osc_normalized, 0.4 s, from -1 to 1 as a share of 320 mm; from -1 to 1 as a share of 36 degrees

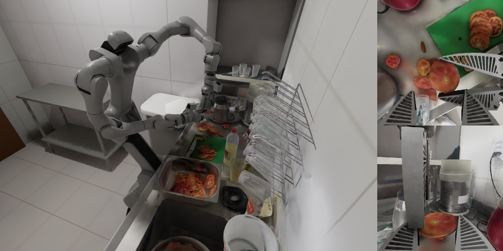R 401 315 212, 52 84 -17, 85 -53 2, 69. L 384 341 243, -1 0 -100, -49 -87 1, 86. Camera 656 -802 878, -28 77 -56, 94 34 0

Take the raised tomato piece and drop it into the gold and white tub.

[0.073, -0.150, 0.000, -0.003, 0.003, -0.119, -0.04, 0.010, 0.026, 0.032, -0.002, -0.014, -0.005, -0.47]
